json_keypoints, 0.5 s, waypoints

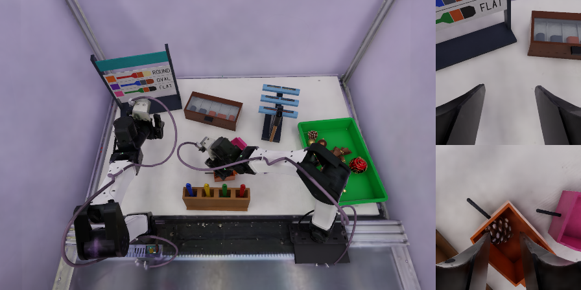R 243 45 46, 34 46 -82, 81 -59 1, 36. L 379 291 195, 93 -19 -30, -21 -98 0, 64. Camera -157 29 973, 48 2 -88, 0 -100 -3
{"right": {"points": [201.6, -10.4, 144.6, 220.3, 61.1, 46.0, 265.5, 28.2, 46.6]}, "left": {"points": [267.2, 314.1, 230.7, 370.7, 249.8, 194.4, 387.8, 331.7, 194.6]}}

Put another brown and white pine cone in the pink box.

{"right": {"points": [209.2, -53.4, 228.0, 233.7, 16.2, 129.2, 273.9, -24.0, 127.2]}, "left": {"points": [267.1, 314.0, 230.7, 370.5, 249.4, 194.5, 387.8, 331.9, 194.7]}}
